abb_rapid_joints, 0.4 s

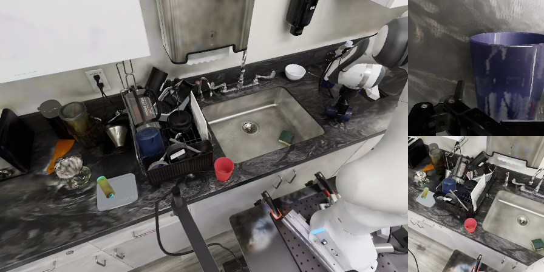R joints -30 33 -12 -112 5 144 -92, 449 -416 36, -6 -5 -100, -72 69 1, 88. Camera -45 490 810, 59 -22 -78, -35 -94 0
MoveAbsJ [-29.8,33.5,-12.2,-112.4,4.9,143.7,-91.5], vmax, fine, tool0;
g_MoveTo 87.6;

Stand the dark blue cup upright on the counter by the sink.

MoveAbsJ [-46.9,33.3,-0.3,-111.3,20.8,140.8,-113.1], vmax, fine, tool0;
g_MoveTo 88.0;
